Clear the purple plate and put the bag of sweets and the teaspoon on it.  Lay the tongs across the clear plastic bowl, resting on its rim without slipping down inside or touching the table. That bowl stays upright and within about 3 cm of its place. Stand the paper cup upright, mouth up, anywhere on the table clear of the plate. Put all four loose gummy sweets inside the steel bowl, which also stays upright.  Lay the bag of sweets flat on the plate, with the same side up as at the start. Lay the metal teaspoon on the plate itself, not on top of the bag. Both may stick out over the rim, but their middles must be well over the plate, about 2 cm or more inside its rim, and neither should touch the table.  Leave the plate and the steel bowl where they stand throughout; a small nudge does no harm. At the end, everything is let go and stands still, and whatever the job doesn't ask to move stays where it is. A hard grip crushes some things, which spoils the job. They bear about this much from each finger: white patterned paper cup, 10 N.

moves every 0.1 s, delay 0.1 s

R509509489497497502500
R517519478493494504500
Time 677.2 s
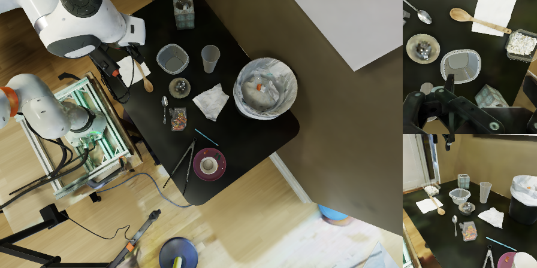C583 R438669349494596528433475570088e339591273

R531533460488490507500
R543542447484487510500
R551547440481485512500
R555549438479484513500
R557549438478483512500
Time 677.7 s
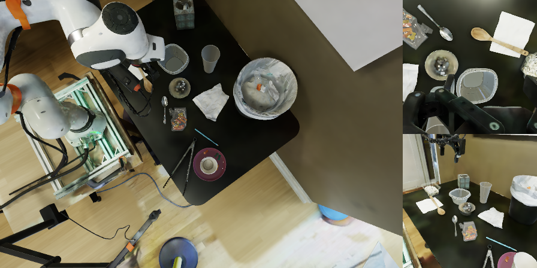C583 R446680336486598516428479566088e349588278

R557549438477482512500
R557548438477482512500
R556547437477483511500
R557546437477483511500
R557546437477483510500
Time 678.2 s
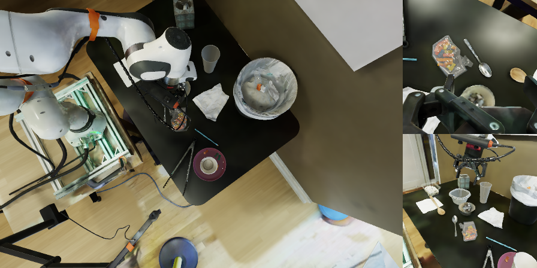C583 R466702311474595483417487554088e378587296

R559546437477483509500
R560547437477483507500
R562548437477483506500
R562549437477483505500
R563549437477483504500
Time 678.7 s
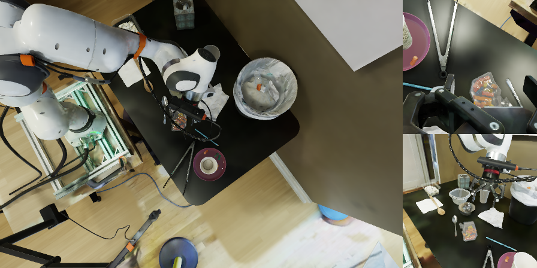C583 R483720288472583452409492540088e402598309

R563549437477483504500
R563549438477483503500
R563548439478483502500
R557541447481486501500
R551535455483488500500
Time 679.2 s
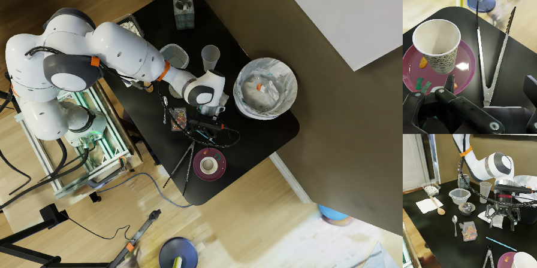C583 R501739266481566427403497523088e422617317

R541523468487491499500
R534515477490493498500
R525506487493496498500
R519500492496498498500
R514497495497499498500
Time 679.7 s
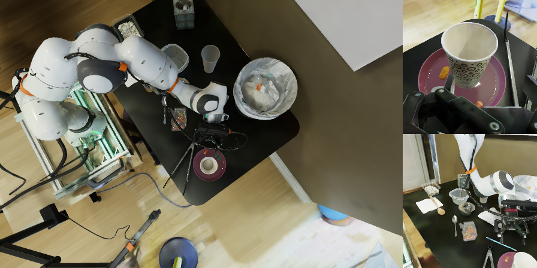C583 R510748256487555418401498514088e430631320

R511495496498499498500
R509496496
R508496496
R506497496
R504499497
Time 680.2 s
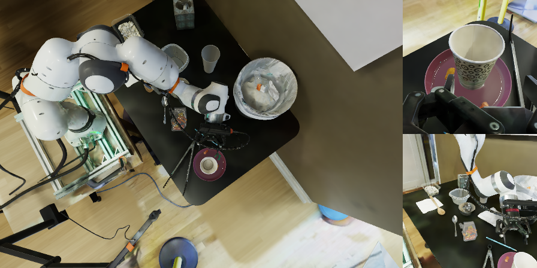C583 R513748255489555417401499513088e431632320

R502500498
hold
hold
hold
hold
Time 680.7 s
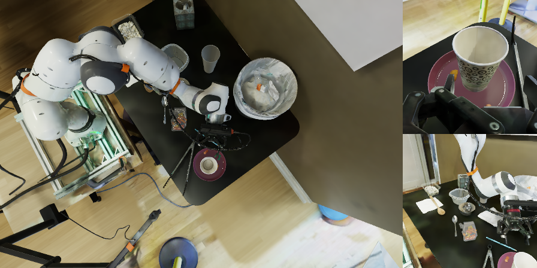C583 R514748254489554417401500513088e431633319

R498499501
R498499501
R498499501
R498499501
R498499501
R498499501
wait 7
R502510494
R505522487
R505530480
R506537474
R508540471
R510540471
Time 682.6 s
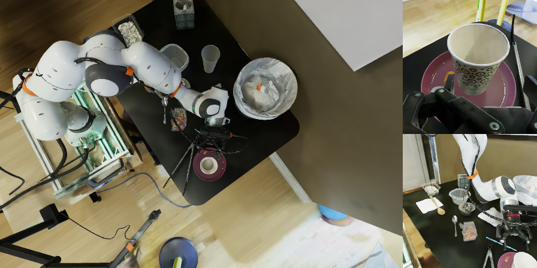C583 R512753250487553416401499514088e433637318

R510534473
R511528476
R510521479501498498500
R510518480501498498500
R509515479501498498500
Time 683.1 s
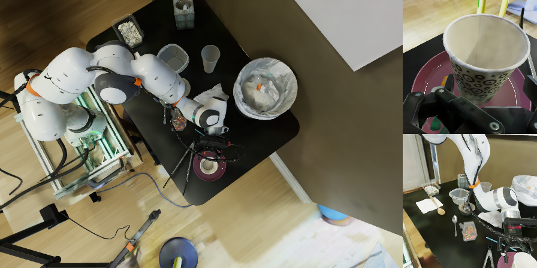C583 R511761242487553416401498515088e437643315

R509515478501498498500
R509513482501498498500
R509511487501498498500
R508509492501498498500
R506508495501498498500
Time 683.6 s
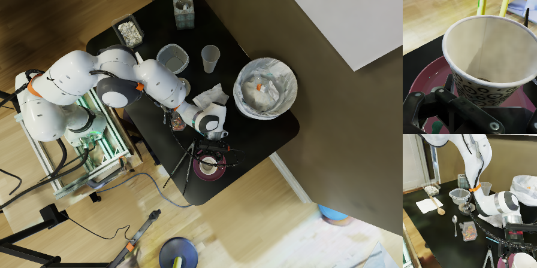C583 R511764237486553416401499515088e438645313

R506507496501498498500
R506507496501497499500
R506507496501497499488
R506507496501498499488
R505507496501498499492
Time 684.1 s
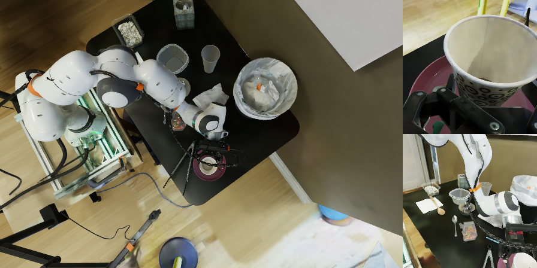C583 R511764237487553416401499515081e438645313

R505507496
R504506495
R503505496
R502503498
R502501500
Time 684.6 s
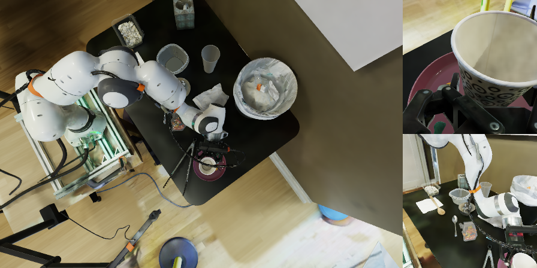C583 R512765236489554416401500513078e438646313

R502499501
R502499501
R501491500
R500484500
R499472500
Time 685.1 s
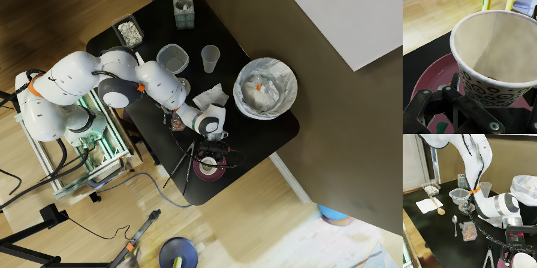C583 R513765235489554416401500513078e438646313

R498461502
R495453503
R491450504
R486461504501501503500
R483474504501501504500
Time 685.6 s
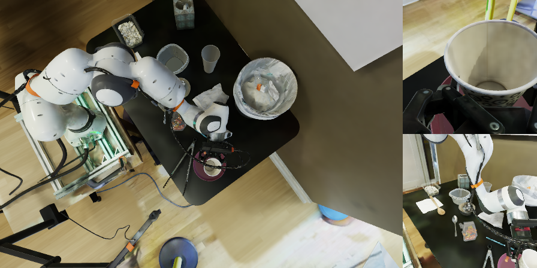C583 R517754235491554416401504513078e436641313

R482486504501500504500
R483492503500500505500
R485493503500500505500
R487493504500500504500
R489492503500500503500
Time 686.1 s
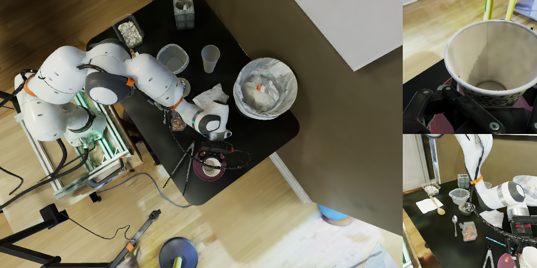C583 R515751235491554416401502513078e435636313

R492493503
R495495502
R498498501
hold
R501502500
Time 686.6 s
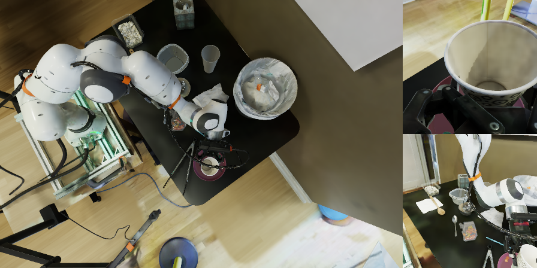C583 R512748236489554417401500513078e433634313

R501503500
R502503500
R502502499
R502502499
R502502498
R502502498
R502502498
R502502499
R502502499
R502501499
R503501500
R503501500
R503501500
hold
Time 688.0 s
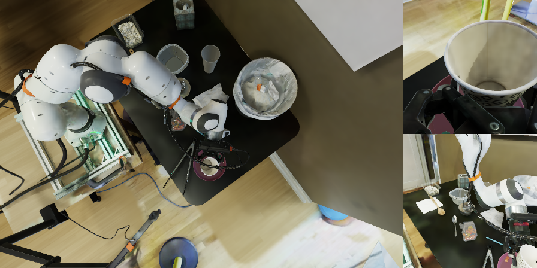C583 R512749236489554417401500513078e433634313

hold
hold
hold
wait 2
R483500509500510499500
R466501517500520498500
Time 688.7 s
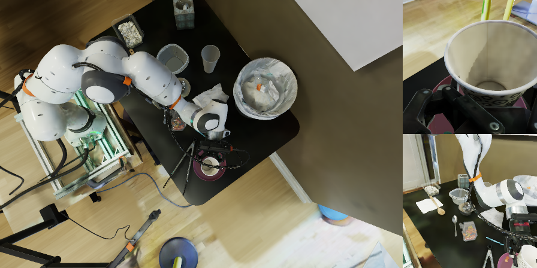C583 R512749236489554416401500513078e434634313

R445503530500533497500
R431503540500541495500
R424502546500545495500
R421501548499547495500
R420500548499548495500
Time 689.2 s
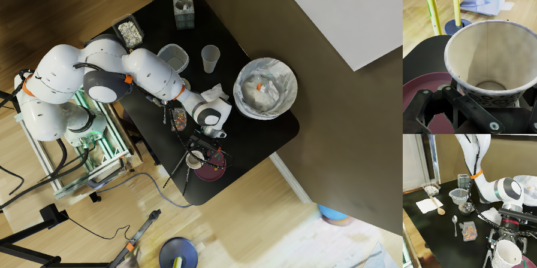C583 R491751246456553427416504553077e434635314

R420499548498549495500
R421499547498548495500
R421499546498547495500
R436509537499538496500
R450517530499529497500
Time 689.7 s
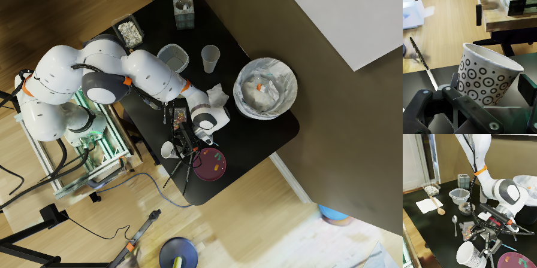C583 R464753261425553460459511591077e433634313

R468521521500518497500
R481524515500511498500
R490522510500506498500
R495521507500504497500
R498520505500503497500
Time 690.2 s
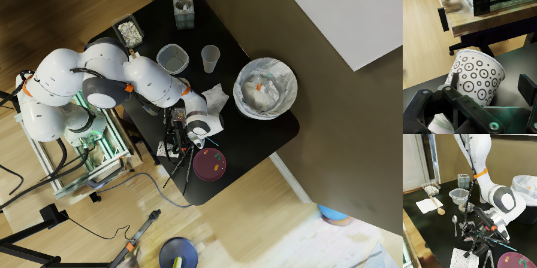C583 R454759266419552473476512596078e434634310

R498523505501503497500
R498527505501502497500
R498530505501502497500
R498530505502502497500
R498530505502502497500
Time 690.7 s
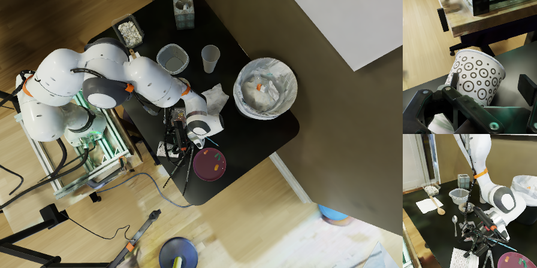C583 R454759266419552473477513596078e434634310

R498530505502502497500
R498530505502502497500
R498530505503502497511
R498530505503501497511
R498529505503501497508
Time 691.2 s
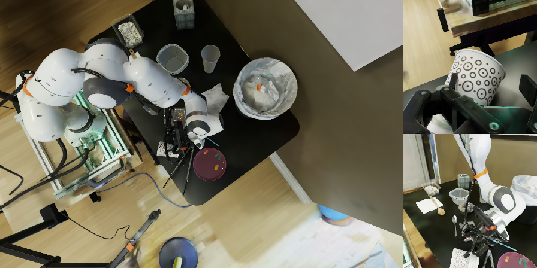C583 R454759266419552473477514596085e434634310

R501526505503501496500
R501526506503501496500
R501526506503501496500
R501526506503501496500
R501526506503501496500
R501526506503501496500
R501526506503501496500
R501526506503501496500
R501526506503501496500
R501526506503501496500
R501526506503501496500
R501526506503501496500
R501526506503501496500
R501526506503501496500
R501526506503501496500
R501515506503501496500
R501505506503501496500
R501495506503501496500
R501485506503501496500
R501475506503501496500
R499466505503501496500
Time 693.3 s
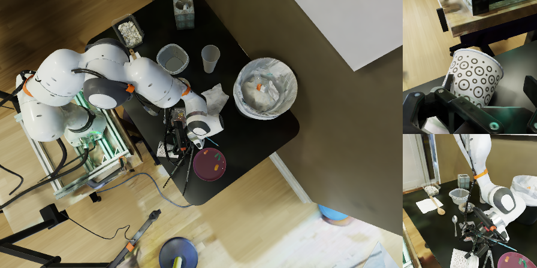C583 R454759266419552473477514596089e434633310

R496464503504503492500
R493465500505504488500
R492471497506505481500
R492478497508506475500
R491483497509508465500
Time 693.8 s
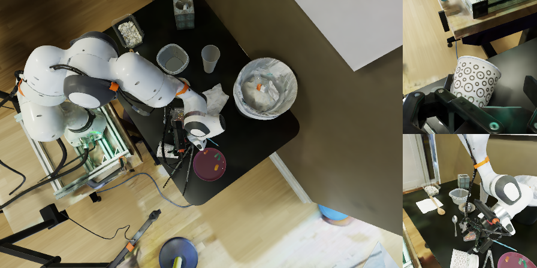C583 R458750265425562477482514597089e428622307

R491484498511511457500
R489485500511513450500
R487483503511514447500
R484485506510514447500
R484487509509514447500
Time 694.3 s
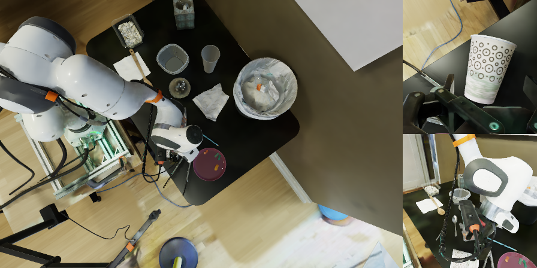C583 R462747257467594488498512599089e409601298

R484492510508513454500
R484495507505510460500
R485506503502507472500
R488516497498504480500
R488516493497503487500e522511485
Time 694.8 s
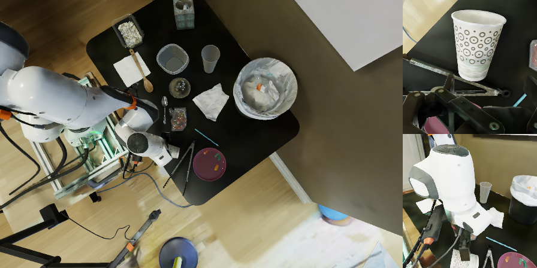C583 R462746260516599499515498599089e393592290

R486516491496502492500e521511487
R486515490496501496500e519510489
R487513490496501499500
R489509489495500501500
R489506488495500502500
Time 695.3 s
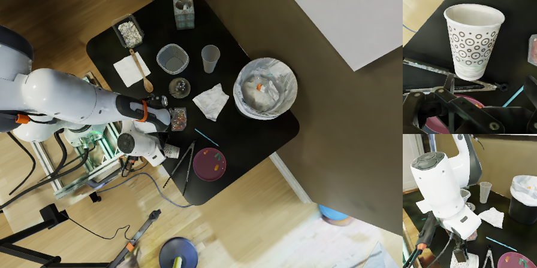C583 R462748261526597500516495599089e397594287

R488503489495501502500
R488502489495501501500
R487501488495501501500
R489501491496501501500
R492501493497500501500
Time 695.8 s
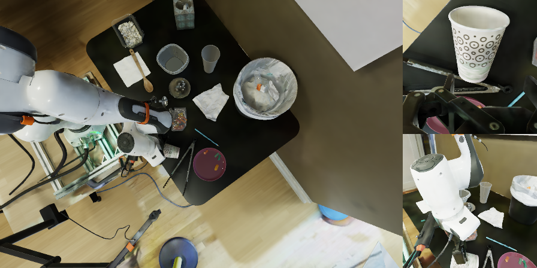C583 R461749260526597498517498599089e398594287

R495501497
R497500499
hold
hold
hold
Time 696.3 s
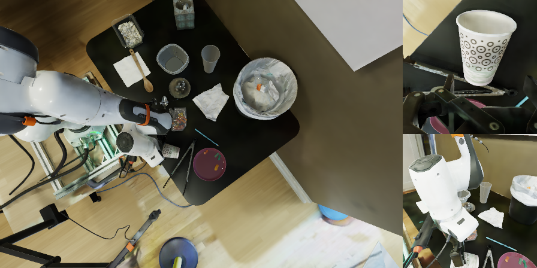C583 R459750258525597495517500599089e399595287

R500508500
R502517499
R504523497500501500500
R509527494
R510527492
R510526493
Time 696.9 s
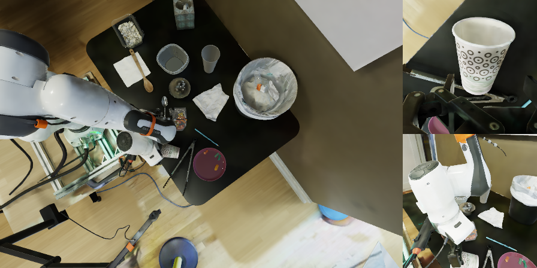C583 R457754259525597496518500598089e404598286

R511524496
R511522498
R511521498
R510520498
R510520497
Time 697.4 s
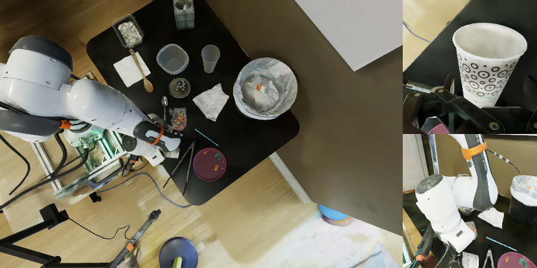C583 R458762259523597495518501598089e412603287

R509520497
R509520496
R509521496
R509515496
R509510496
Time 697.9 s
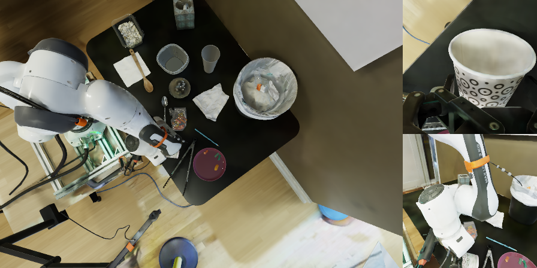C583 R458769259523597496518500598089e418608289

R509504496
R510501496
R509500496
R509500496
R507500497
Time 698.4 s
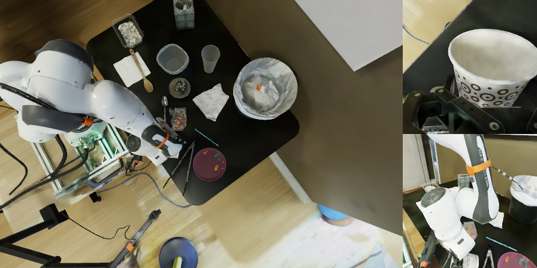C583 R459771258524597495518501598089e420610290

R504501499
hold
hold
hold
hold
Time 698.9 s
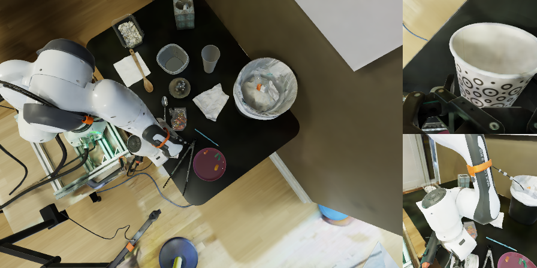C583 R460771258525597495517500598089e420610291

hold
hold
R500499500500500500488
R500499500500500500488
R500499500500500500492
hold
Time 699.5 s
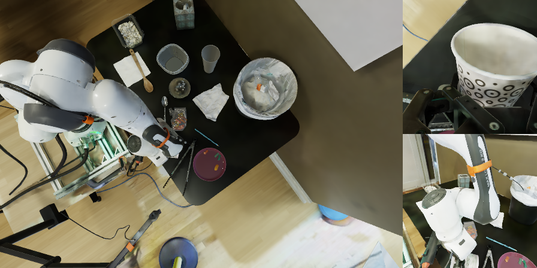C583 R460771258525597495517500598077e420610291

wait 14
R500499500500500500507
R500499500500500500507
R500499500500500500505
hold
hold
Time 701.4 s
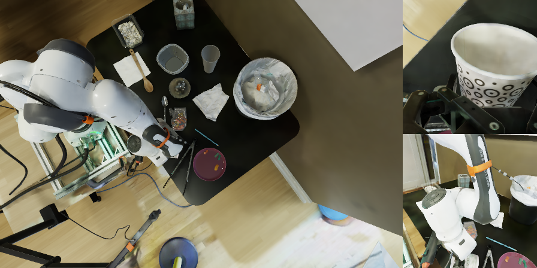C583 R460771258525597495517500598084e420610291

hold
hold
hold
hold
hold
R499500500500500500492
R499500500500500500492
R499500500500500500495
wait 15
R500500500500500500508
R500500500500500500508
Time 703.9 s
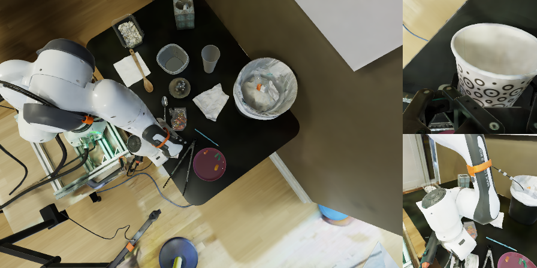C583 R460771258525597495517500598078e420610291

R500500500500500500505
hold
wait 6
R500500500500500500492
R500500500500500500492
R500500500500500500494
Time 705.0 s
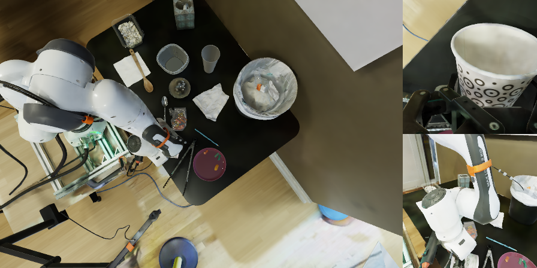C583 R460771258525597495517500598082e420610291

hold
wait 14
R500500500500500500508
R500500500500500500508
R500500500500500500506
hold
